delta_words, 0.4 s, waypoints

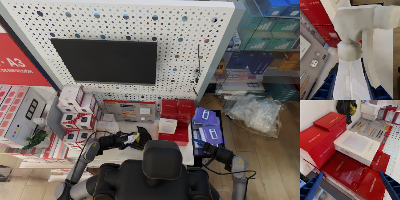R 311 1070 346, -69 45 56, -53 -85 3, 101. L -129 1115 380, 81 49 33, 25 22 -94, 49. Camera 1336, 0 85 53, 100 0 0

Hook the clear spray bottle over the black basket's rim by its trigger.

R left 39 up 16 near 6 tipaway 8 ccw 13 tipright 10 L right 0 tipaway 0 close 41
